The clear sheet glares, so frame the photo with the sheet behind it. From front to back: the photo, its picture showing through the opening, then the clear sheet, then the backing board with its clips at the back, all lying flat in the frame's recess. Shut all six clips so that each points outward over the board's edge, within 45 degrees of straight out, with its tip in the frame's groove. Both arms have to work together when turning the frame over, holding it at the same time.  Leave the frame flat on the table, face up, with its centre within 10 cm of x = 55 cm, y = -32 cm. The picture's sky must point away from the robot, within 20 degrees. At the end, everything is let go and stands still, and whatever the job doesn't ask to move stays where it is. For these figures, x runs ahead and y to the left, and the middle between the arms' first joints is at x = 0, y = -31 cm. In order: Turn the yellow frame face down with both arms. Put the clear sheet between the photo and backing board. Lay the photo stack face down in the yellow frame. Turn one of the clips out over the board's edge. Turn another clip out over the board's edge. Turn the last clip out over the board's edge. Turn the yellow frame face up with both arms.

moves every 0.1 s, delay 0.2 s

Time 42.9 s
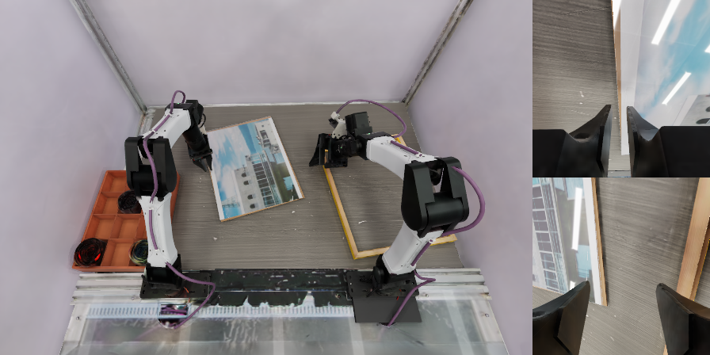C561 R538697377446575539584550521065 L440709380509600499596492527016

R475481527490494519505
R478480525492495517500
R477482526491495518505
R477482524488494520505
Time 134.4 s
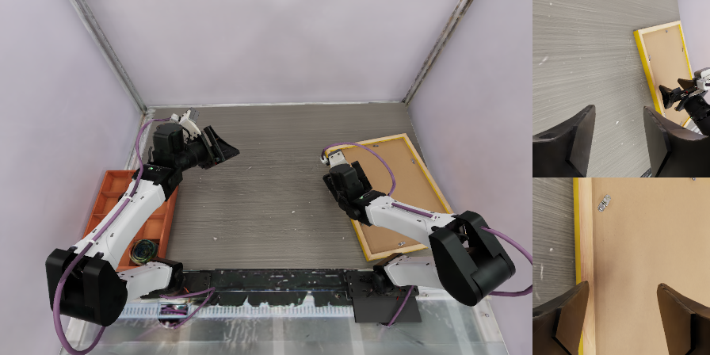C561 R565697357521557579583447516065 L470659363560542569569429483048

R491491502502502505500
R490490504504501505500
R489489505504501506500
R489488506505501506500
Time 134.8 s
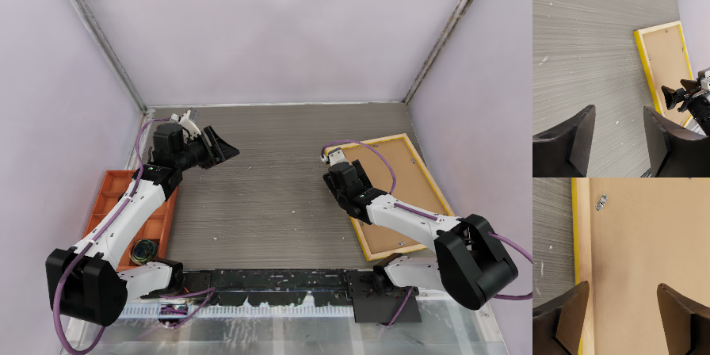C561 R565696356523558578583447516065 L470659363560542569569429483048

R490488506504501505500
R493491505504501504500
R497495502
hold
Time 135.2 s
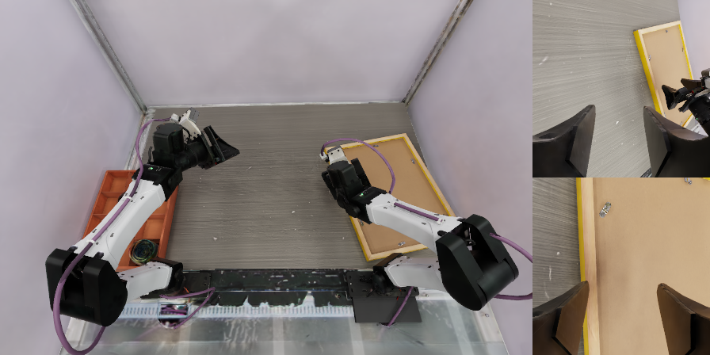C561 R562694358521557579585450514065 L470659363560542569569429483048

hold
hold
hold
hold
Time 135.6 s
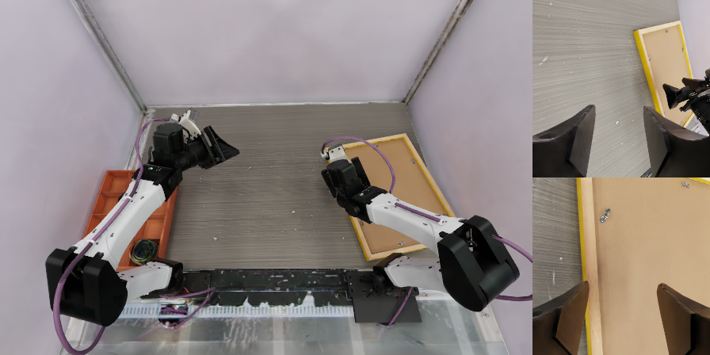C561 R562693358521556580586451512065 L470659363560542569569429483048

R500502502497500500500
R500503505494500501500
R499505512487502504500
R497508517481503506500
R498514519475504508500
R498520515472503509500
R498523511469502510500
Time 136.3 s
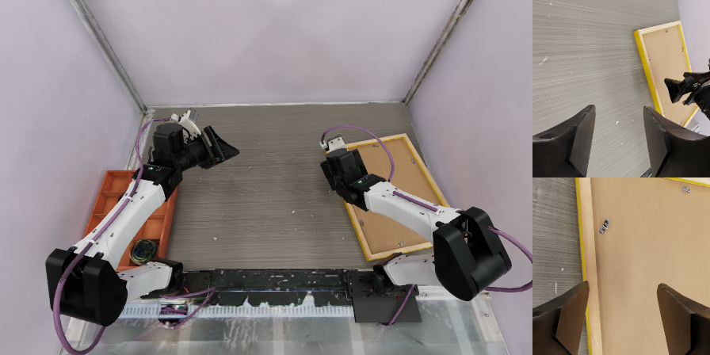C561 R561690364521562576588454513065 L470659363560542569569429483048

R498524509468502511500
R497523507468502511500
R497523505467503511500
R497523503467503511500
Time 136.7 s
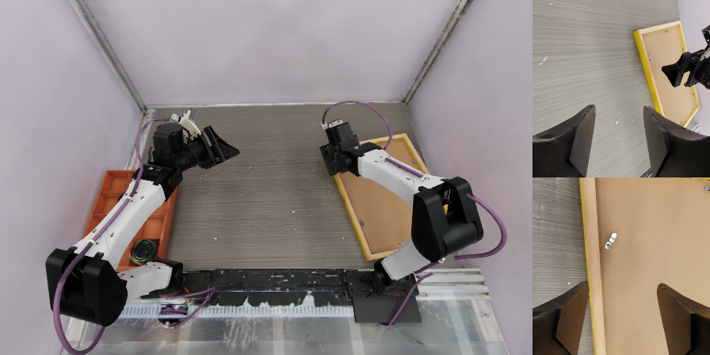C561 R561692373519578560592465517065 L470659363560542569569429483048

R498522502466504512500
R499522500466504512500
R499522499466504512500
R498525495468504511500
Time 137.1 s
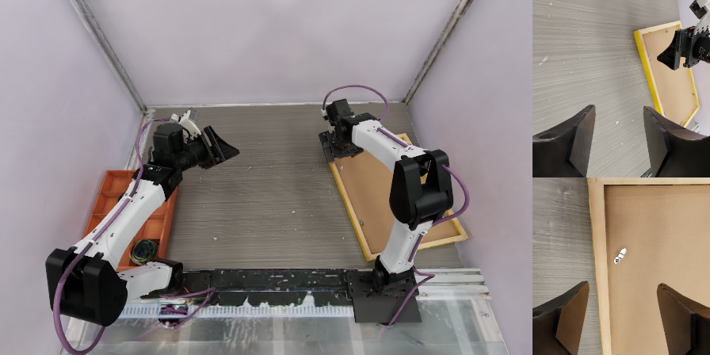C561 R559695381513591539595478520065 L470659363560542569569429483048

R498526490470503510500
R499525485473503509500
R500519482479502507500
R501516482483502506500
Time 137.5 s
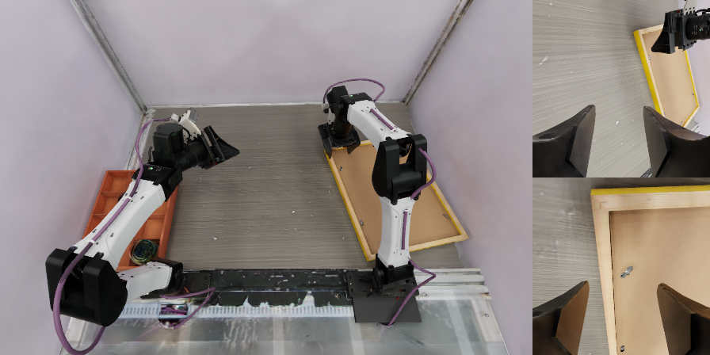C561 R559700387507598519597490520065 L470659363560542569569429483048

R501514483486502505500
R501515488488502505500
R501518490489502505500
R502518490489502504500
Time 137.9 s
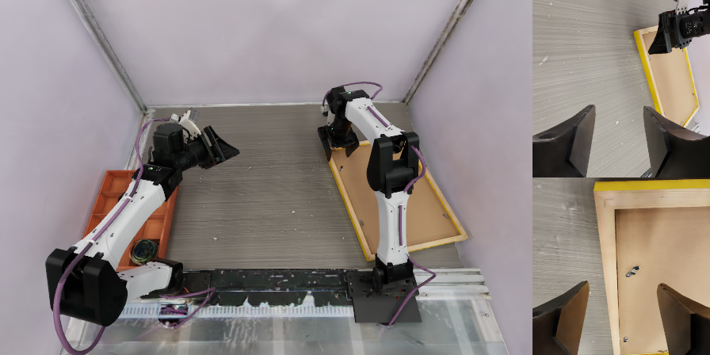C561 R558703386504599509598494521065 L470659363560542569569429483048

R503517490491502504500
R502515491492502504500
R502512490493502504500
R503512489492502503500
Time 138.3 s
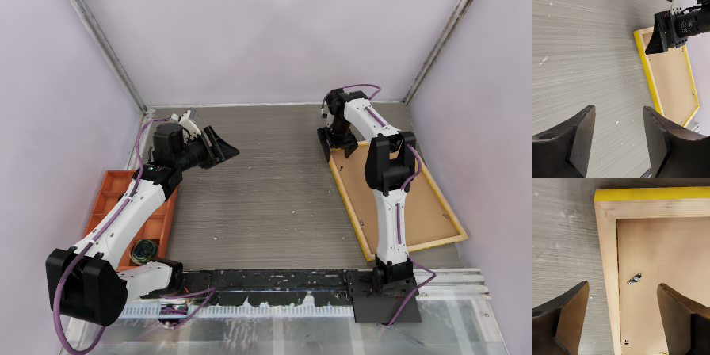C561 R558706387503600506598496520065 L470659363560542569569429483048

R503512489492501503500
R503512489492501503500
R503512489492501503500
R503512489492501503500
R503511491493501503500
R502507492495501502500
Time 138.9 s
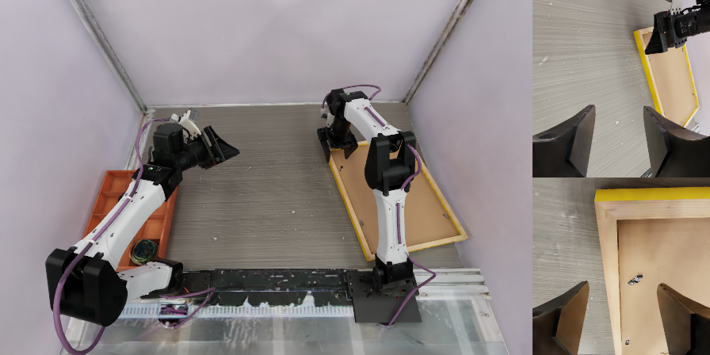C561 R558706386502600505598497520065 L470659363560542569569429483048

R500502495497500501500
R498498497
R498498498
R499498499
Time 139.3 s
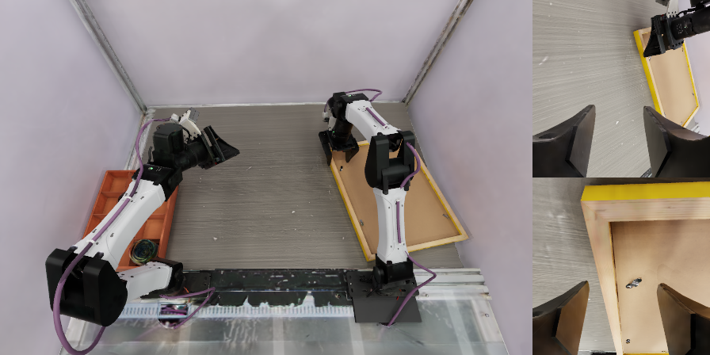C561 R559709385500600500598500518065 L470659363560542569569429483048

R499499500
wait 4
R499500499
R499500498
R499503497
R499504497
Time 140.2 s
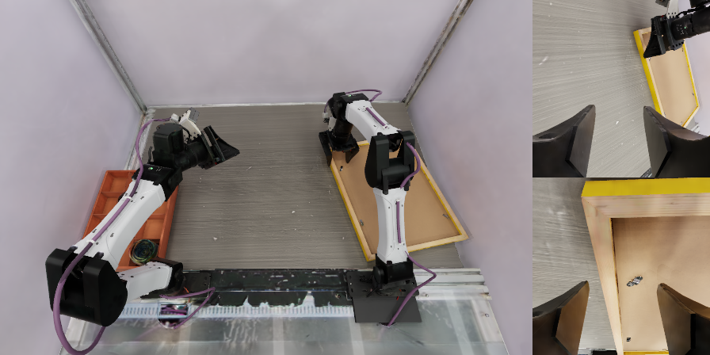C561 R559709384500600499598500518065 L470659363560542569569429483048

R499505499
R498505502503500501500
R498502504504500501500
R498501505504499501500
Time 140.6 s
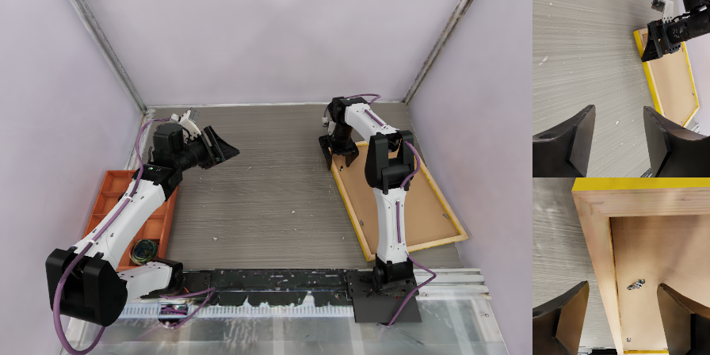C561 R560712381501600496598500518065 L470659363560542569569429483048

R498504505504499501500
R498506505504500501500
R498508505504500501500
R498509505503500501500
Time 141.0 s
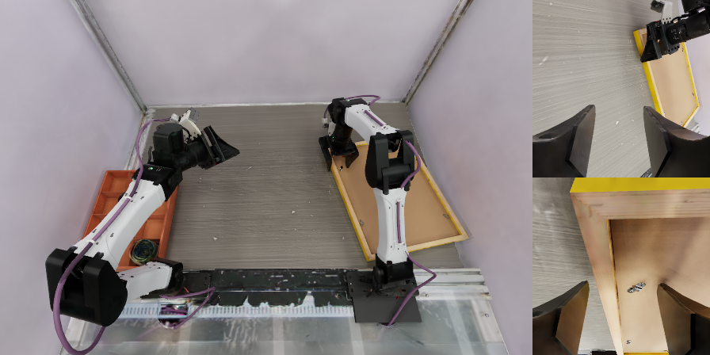C561 R560713381501600496598500518065 L470659363560542569569429483048

R498509505
R498509505
R498509505
R499509505
